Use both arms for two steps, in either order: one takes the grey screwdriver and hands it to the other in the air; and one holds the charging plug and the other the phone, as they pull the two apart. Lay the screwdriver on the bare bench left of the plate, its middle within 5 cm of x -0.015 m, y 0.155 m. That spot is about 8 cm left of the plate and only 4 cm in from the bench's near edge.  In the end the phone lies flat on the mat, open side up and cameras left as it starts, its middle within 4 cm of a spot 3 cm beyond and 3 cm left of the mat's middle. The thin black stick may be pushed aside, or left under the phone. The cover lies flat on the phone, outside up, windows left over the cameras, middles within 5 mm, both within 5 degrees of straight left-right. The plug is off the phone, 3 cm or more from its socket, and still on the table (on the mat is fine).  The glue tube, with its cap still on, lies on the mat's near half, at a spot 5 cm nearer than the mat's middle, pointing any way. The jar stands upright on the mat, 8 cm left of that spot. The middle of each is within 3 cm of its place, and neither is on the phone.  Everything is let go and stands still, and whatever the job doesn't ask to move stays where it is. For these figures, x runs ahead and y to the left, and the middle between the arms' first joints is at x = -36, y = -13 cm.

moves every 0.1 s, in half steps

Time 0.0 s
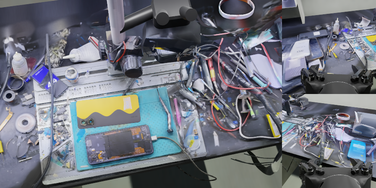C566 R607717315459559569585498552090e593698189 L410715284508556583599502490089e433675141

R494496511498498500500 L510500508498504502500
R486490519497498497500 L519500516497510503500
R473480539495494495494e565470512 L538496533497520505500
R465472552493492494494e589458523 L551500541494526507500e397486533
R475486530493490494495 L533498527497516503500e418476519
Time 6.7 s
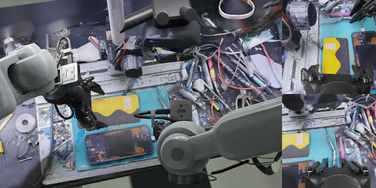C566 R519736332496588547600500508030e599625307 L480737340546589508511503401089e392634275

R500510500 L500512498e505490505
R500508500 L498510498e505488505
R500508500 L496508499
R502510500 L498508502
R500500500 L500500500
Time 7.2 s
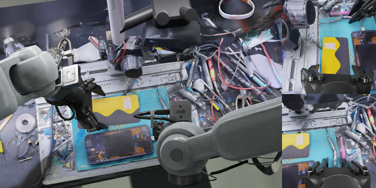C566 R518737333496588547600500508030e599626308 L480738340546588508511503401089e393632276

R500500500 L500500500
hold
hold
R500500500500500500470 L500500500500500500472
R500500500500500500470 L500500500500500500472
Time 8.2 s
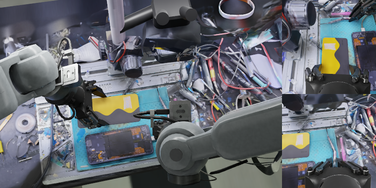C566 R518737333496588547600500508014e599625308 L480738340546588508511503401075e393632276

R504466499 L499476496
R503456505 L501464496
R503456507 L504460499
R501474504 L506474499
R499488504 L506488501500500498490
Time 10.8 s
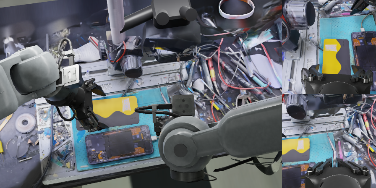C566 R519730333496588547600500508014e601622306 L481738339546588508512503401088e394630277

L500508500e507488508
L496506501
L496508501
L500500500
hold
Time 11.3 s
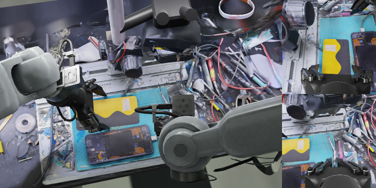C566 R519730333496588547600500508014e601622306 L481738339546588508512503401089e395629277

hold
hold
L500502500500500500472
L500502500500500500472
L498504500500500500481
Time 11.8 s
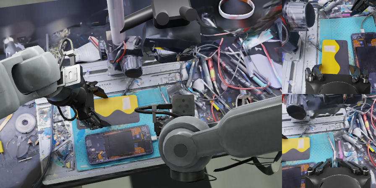C566 R519730333496588547600500508014e601622306 L482738340546588508512503401075e395628277

L496504499500500500487
L496504499500500500487
L496506499500500500487
L496506499
L497504497
L497504497
L496504499
L496504499
L497504497
L497504497
L496504499
L497498497
L497490497
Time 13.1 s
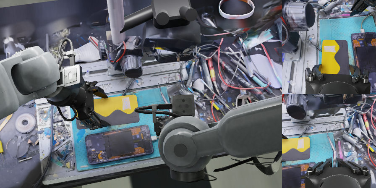C566 R519730333496588547600500508014e601622306 L481738339546588508511503401075e395628277

L497478497
L502468498
L504468499
L506474499
L506484501
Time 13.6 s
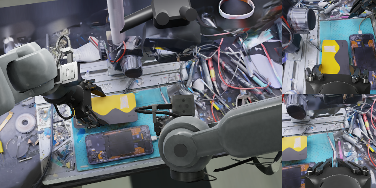C566 R519730333496588547600500508014e601622306 L481733339546589508512503401075e394625276

L506488501e503488503
L504492501e503490503
L504494501
L506496499
L506494499
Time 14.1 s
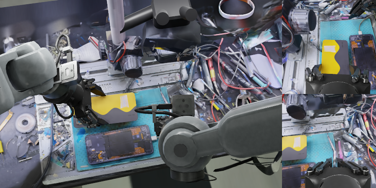C566 R519730333496588547600500508014e601622306 L481733339546589508512503401075e394624276

L504494501
L504494501
hold
hold
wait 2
R503496497500492500490 L507500485
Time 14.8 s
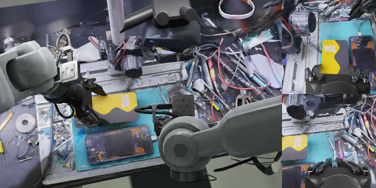C566 R519729332495588547600500509014e602621306 L481732339546588508512503401075e393624276

R503494495500486500490 L513500468500498500490
R508490491500482500490 L521500447500496500490
R508486490500476500490 L526500434500496500490
R508486491500480500490 L528500434498498500490
R510486492500476500490 L528506434498496500490
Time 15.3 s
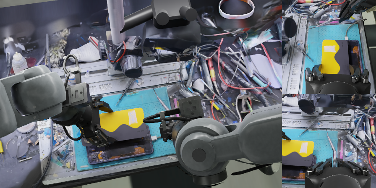C566 R519727329486588545596500529014e609618300 L487732326545588511516504401075e390624273

R507484487500468500490 L529510432e495494495
R510488492500482502490 L522510445498498500490e503482503
R506488493500480502490 L505518475
R503486486500466500490 L499526496
R503484486502464500490 L497520497498500500515
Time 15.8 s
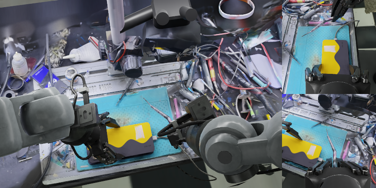C566 R520724325474588539583500556014e619616292 L491735318546588511517503402076e391623273

R501484488502466502490 L496510499498500500515e514476511
R497486485500466502490 L496504501500500502511e517466514
R494486489500466500490 L491504504
R490488490500466500490 L491486502
R488488491500466500490 L490468500
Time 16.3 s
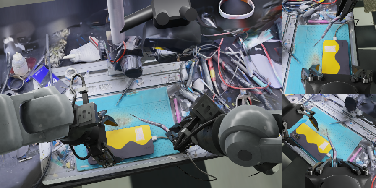C566 R517721320462588527559501581014e625614284 L490733318545589510517503402088e392619274

R487490493500468500490e492462498 L486444499499508496469e494444482
R485492495502470500490e482452506 L480434496497514493469e491436476
R492494500502476498490 L473450502498510498479
R482492496502474498490 L477466501498508498475
R471492492502468500490e462454523 L480470500497510495479
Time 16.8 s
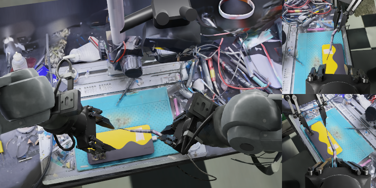C566 R512720317454588516535501594014e622607286 L486720316551586503506499400046e390610269

R451492492500474500490e438444542 L485482505498506498486
R447496499501486496490 L490494508
R456496495500492498490 L496502501
R462498496 L498502502
R461498500e447470528 L498502502
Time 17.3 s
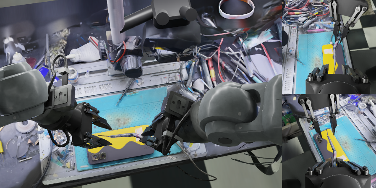C566 R501718316454588511526501597014e610599294 L485719317551586501505499400038e389608268

R464498498e444466525 L498502502
R476500499 Le508484502
R479500502 Le508484502
R481498502
R484498501e474484509
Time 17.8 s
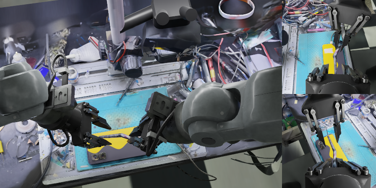C566 R495718315454588511525501597014e601595299 L485719317551586502505499400038e390607268

R485498501e472480506
R491500502
R491500504
R489498502
R487498501
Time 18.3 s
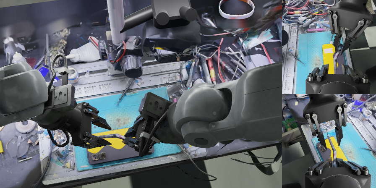C566 R492718315454588511525501597014e597593300 L485719317551586502505499400038e390606268

R491498502
R497498503e490490500
Re492490498
hold
hold
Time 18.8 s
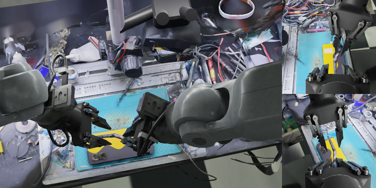C566 R491718315454588512525500597014e595592300 L485719317551586502505499400038e390606268

hold
L500500500500500500462
L500500500500500500462
L500500500500500500475
L498500502502500500485
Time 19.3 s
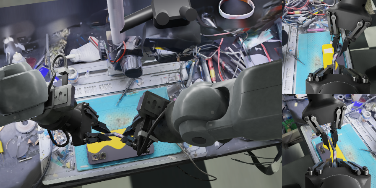C566 R491718316454588512525500597014e595592300 L485719317551586502505499400015e390606268

L498500502502500500485
L498500500500500500485
R499500496500500500524
R500500498500500500524
R500500500500498500519
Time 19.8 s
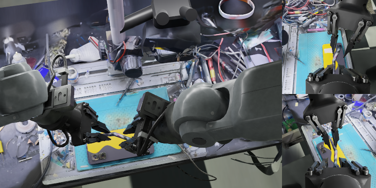C566 R491718315454588511525501597033e596591300 L484719317551586502505499400015e390606268

R500500502500500500505
R509488504502496500500 L485500495
R516476501500492500500 L470500489500498500490
R535476507500486498500e527472467 L451502479500496500490
R552482517502482498500e535474462 L441504471498496500490
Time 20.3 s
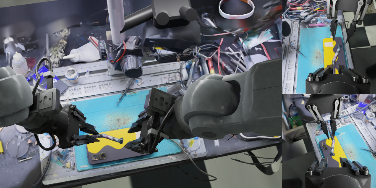C566 R496715314454588506516501599036e599588296 L476719315551586504507500400015e385606262

R548488523502488498500 L450504475
R550496525502490500495 L452502476500496500490
R558504525500486500495 L444500474e458520438
R562508527500486500500 L443502472498496500490e460524436
R556514526502484500495 L446502476498494498490
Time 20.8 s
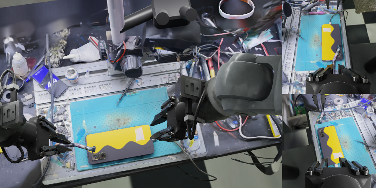C566 R509715319453588500501500600031e607587290 L461720310550586506511500401015e376609247

R554522524500482498500 L440502473498496500490
R551524521498484498500 L440504473498496500490
R525534516500484498500 L442502475500496498490e473524433
R505546505500484498500 L438504475500496500490e474530429
R497548497498484498500 L445504478500494500490
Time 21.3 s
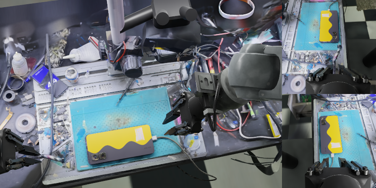C566 R516723323454589494485500599028e606590292 L444721304550587507516500401015e369614231

R495536497498488498500e484526525 L447506481
R493526496500492498500e490522518 L439516477498496498490
R491520496500494500500 L441518481498494498490
R494512499 L444530484500494500490e493532458
R498504500 L448542485500494500490e495530466
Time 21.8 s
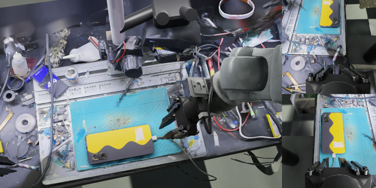C566 R515728322456589491480500598028e603594297 L429727299550586510519500402016e367620219

L455544482498494500490
L464550488
L471560490498496500490
L484550488
L495534493
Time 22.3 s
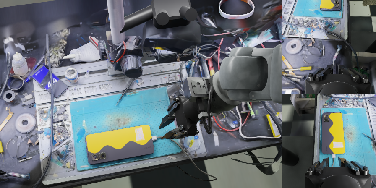C566 R515728322456589491480500598028e603594297 L422738297549586511523500403016e366623218

L502516498500500500514
L501506496500500500512e499508496
L501502494498500500509
L505500497
L504482499
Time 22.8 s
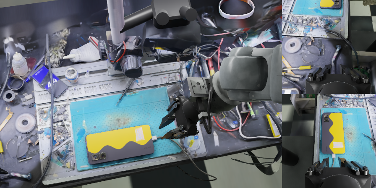C566 R515728322456589491480500598028e603594297 L421739297549586511523499403026e366624219

L504464499
L522448511502502500509
L541442517502502500509
L540452513502502500506
L550470515500504500515
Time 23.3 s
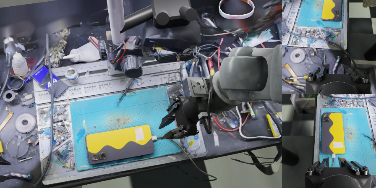C566 R515728322456589491480500598028e603594297 L427729300549587511523499403036e366622218

L565482520500504500514
L569484521500504502510e504500548
L568488514498502502517e507506546
L574486520500502502515
L572486519500504502509
